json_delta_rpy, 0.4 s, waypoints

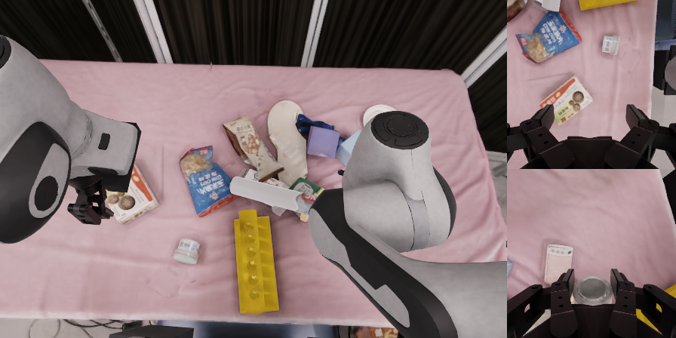R 346 -193 146, -10 -8 -99, -94 35 7, 43. L 327 253 296, -1 1 -100, -100 1 1, 85. Camera 164 4 845, 36 2 -93, 7 -100 1

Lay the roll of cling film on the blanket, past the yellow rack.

{"right": {"position": {"x": -70.0, "y": -136.4, "z": -16.0}, "rotation": {"roll": 3.6, "pitch": 2.9, "yaw": 20.7}, "grip": 0.04}}
